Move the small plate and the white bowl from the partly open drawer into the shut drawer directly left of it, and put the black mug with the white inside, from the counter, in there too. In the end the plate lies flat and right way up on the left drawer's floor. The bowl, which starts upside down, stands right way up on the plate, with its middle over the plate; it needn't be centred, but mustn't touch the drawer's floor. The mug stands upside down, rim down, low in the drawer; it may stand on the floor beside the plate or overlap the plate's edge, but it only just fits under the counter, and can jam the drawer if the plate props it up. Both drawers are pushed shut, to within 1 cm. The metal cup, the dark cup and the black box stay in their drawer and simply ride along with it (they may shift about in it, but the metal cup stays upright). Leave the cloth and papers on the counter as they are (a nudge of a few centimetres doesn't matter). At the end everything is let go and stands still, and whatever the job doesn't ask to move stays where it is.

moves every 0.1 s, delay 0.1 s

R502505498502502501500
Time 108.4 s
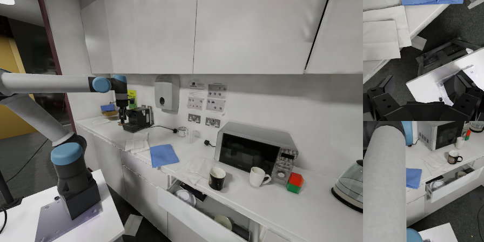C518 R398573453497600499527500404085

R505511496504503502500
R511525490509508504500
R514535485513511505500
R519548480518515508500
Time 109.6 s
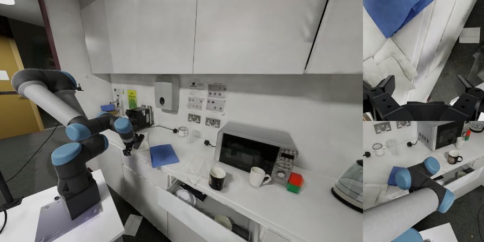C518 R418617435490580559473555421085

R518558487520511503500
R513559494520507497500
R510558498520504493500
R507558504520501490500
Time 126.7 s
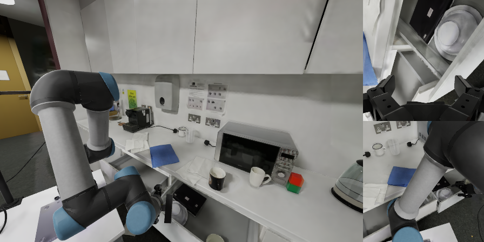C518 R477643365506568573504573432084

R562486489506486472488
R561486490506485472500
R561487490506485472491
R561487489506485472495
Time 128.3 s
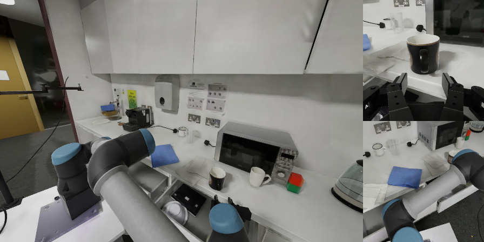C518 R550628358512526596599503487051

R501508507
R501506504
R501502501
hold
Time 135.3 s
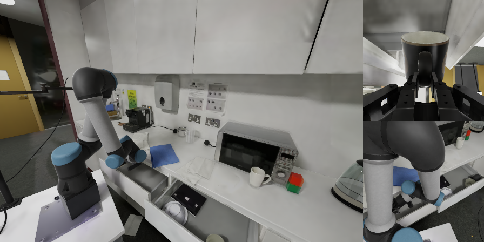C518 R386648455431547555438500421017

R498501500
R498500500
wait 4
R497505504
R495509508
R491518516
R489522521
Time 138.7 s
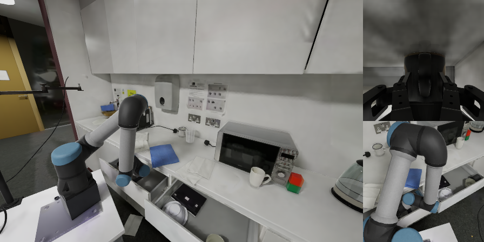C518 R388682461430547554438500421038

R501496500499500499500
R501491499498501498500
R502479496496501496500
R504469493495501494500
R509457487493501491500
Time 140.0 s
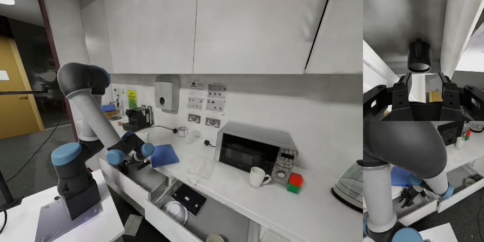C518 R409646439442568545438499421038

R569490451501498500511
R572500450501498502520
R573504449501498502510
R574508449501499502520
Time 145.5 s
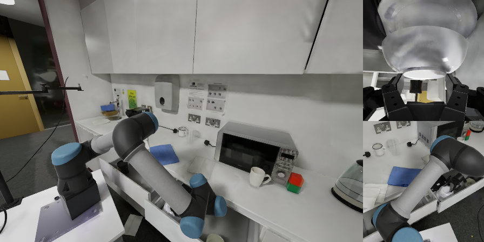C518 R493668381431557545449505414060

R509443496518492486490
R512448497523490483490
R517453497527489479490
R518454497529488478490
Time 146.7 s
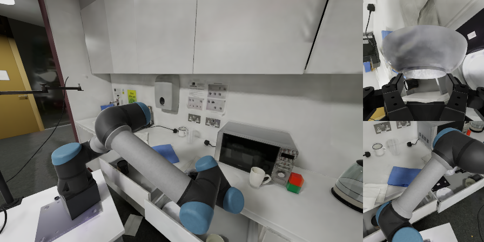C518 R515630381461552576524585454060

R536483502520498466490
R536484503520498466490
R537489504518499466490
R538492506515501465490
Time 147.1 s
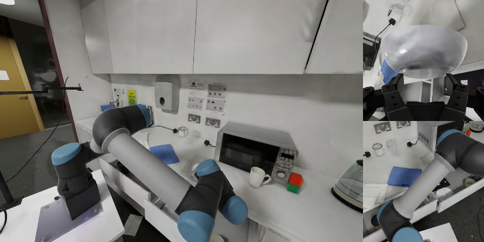C518 R526625382478545586556578473060

R541500508510504465490
R543504510506506464490
R544510512504508465490
R544510513503509465490
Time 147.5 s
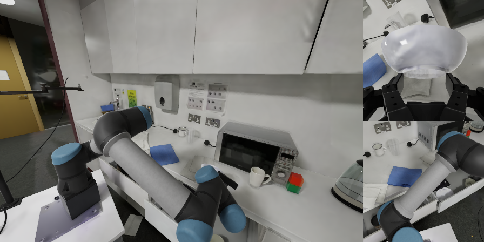C518 R543625386503536593587544480060

R541508513503509468490
R537507512502508470490
R526505509502505479490
R517504506501503486490
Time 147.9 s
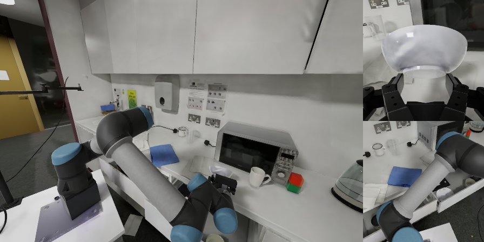C518 R557628390526527593595508471060

R507502503501501494490
R503501502
hold
hold
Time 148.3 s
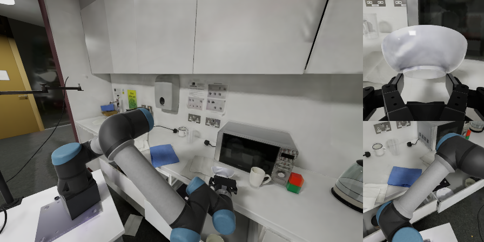C518 R560629391530524592595500469060

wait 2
R500504501
R500508501
R500515501
R500520501
R500521500
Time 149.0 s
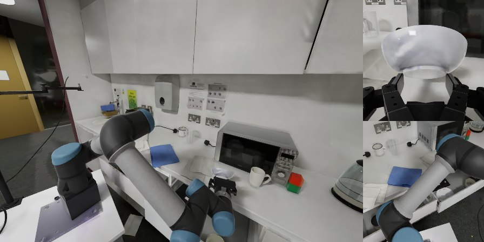C518 R560633391530524592595500469060

R500518500
R501511500
R501507500
R501502500
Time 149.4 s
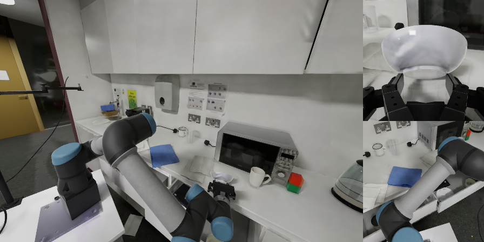C518 R560639391530524592595500469060

hold
R500501500500500501525
R500501500500500501525
R500501500500500501525
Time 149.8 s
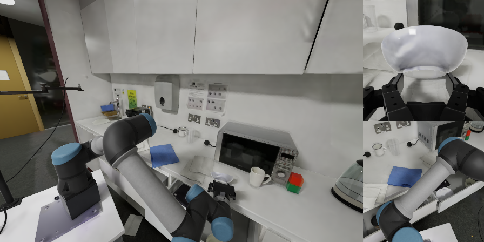C518 R560639391530524592595500469063

R500500500499500500518
R500500500500500500507
hold
hold
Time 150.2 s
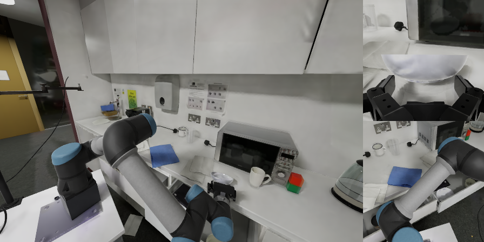C518 R560639391530524592595501469085

hold
hold
hold
hold
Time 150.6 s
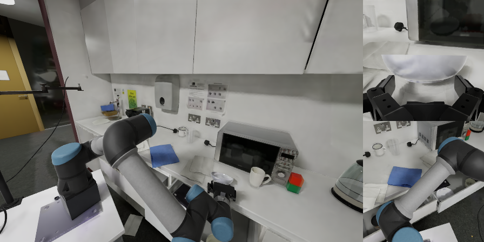C518 R560639391530524592595501469085

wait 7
R499499497
R498499494
R496499487
R495498481
R490496475497499498500
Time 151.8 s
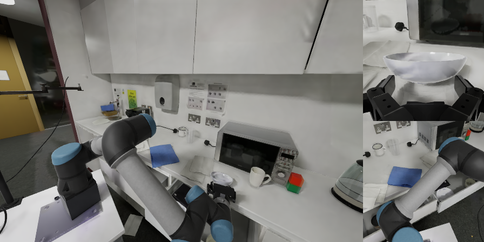C518 R559640389530524592595501469085

R486494473495497497500
R476489474489492493500
R469486476486489490500
R462486482483482484493
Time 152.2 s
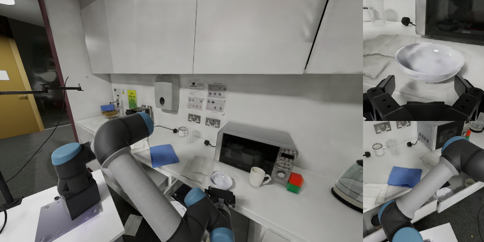C518 R552638380526530592597494475085

R459490486484478482493
R460498493487472479483
R463503496490471478489
R466508499492468477480
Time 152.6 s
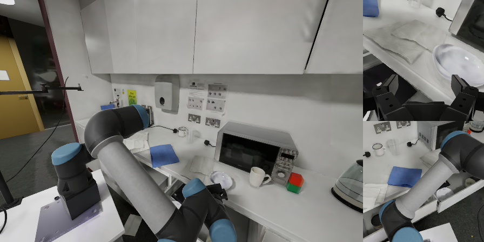C518 R538635376508543590595469506072

R465510500492468477489
R466509500492467478479
R466510500492468478488
R466510501492468478479
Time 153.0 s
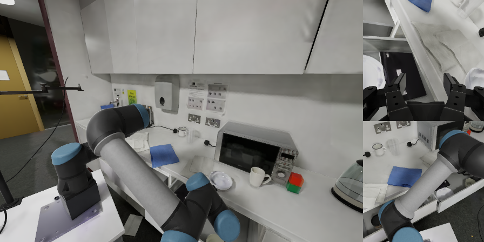C518 R525638376486553584572447545050

R466510501492468477490
R472512500495467479484
R478515498498467480493
R489521497504466483492
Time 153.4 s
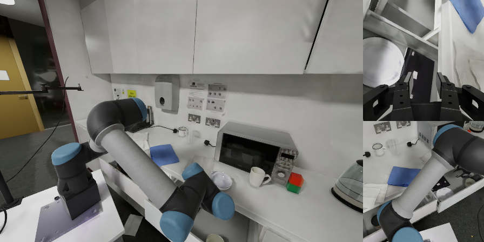C518 R513642376470565570531438572031

R495527496507465485500
R502531495510464488500
R503532495511464489500
R504534495512464490500
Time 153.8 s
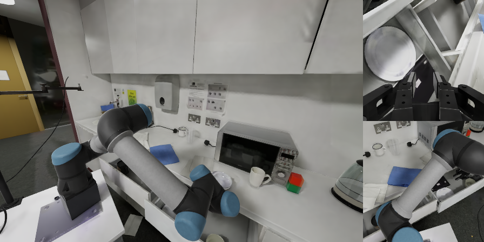C518 R511651374454567559486429569027

R504535495512464489500
R504539495511468492500
R504543496510472495500
R503549497508480500500
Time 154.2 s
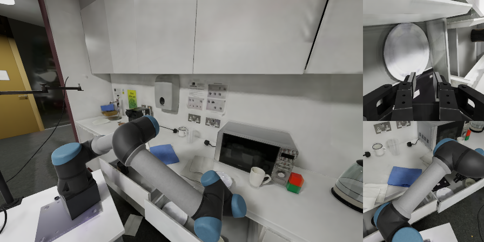C518 R513663372440566545452425545027

R502552497506485502500
R501547498504492504500
R500541499502494504500
R499527501501497503500
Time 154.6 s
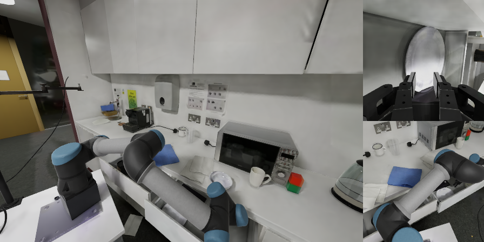C518 R514679371431561539446421530027

R499518501
R499509501
R499507501
R499505501
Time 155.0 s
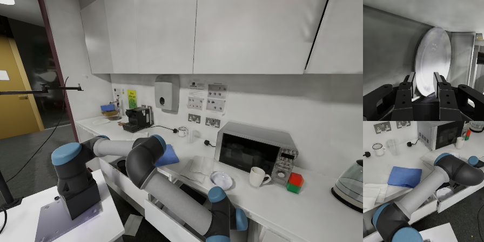C518 R514684371429560538447420529027

R499504501
R499504500
R499504501
R499503500
R499502500
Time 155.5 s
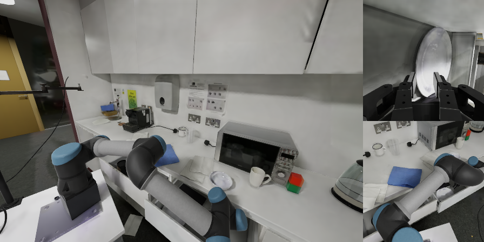C518 R514685371429560537447420528027

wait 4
R499503500
R497505500
R495509500
R494510500
R495507500
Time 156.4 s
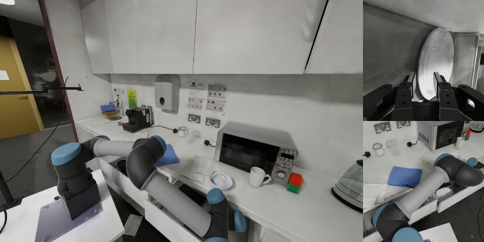C518 R513687371429560537447420528027

R495504501
R495501502
R495498503
R493496504
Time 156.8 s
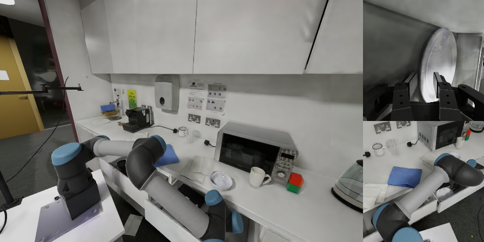C518 R511690372429560537448420528027

R492496505
R491496505
R491496506
R491495506
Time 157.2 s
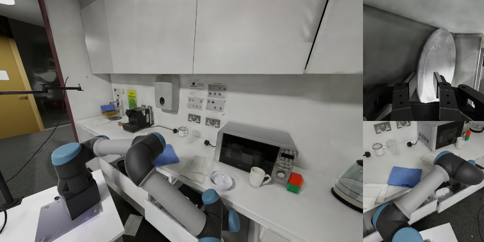C518 R507690373429560537448420528027

R493495506
R495495505
R496495504
R498495503
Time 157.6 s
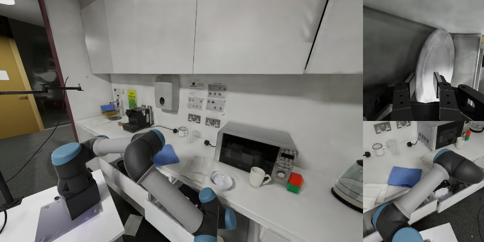C518 R504690375429559537448420528027

R500495502
R504495500500501499473
R507494498500501499473
R509492497500500499475
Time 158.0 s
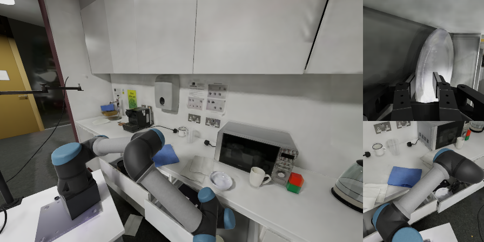C518 R504689375429560538448420528017

R509491497500500499490
R506489497500500500491
R505488498500500500491
R503490499500500500492
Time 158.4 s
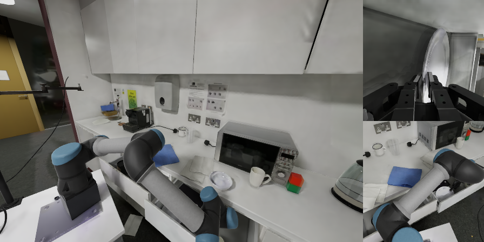C518 R506687374429559538448420528008

R503494499
R503496499499500499494
R503496499499500499494
R503496499500500499494
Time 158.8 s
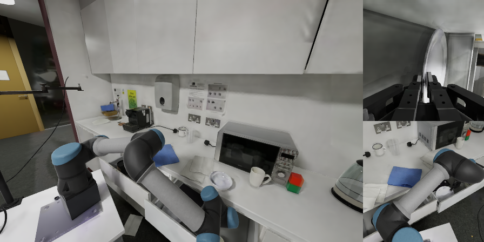C518 R506686374429559538448419528006

R502497499
R501498500
R501498500
hold
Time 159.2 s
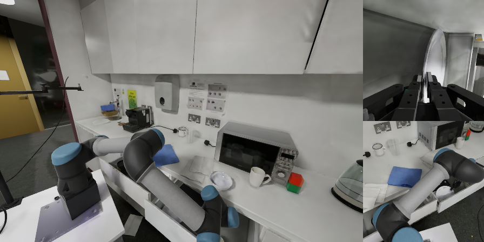C518 R507685374429560538447420528006

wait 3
R501497500
R501495500
R502488500
R502482501
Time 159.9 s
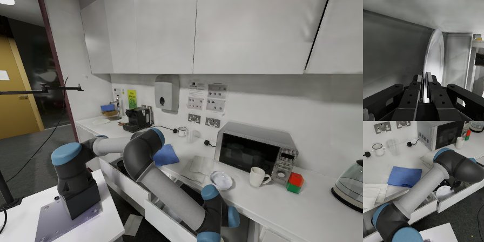C518 R507684374429560538447420528005

R502471502499501499495
R502464503
R501453504
R500446506500501499496
